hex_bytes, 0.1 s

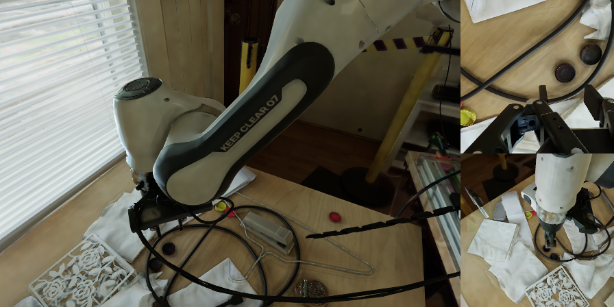R -131 516 354, 0 100 1, -93 0 -36, 45. Camera 600, 1 64 77, 100 -1 0

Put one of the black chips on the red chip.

80081E80B800800800796
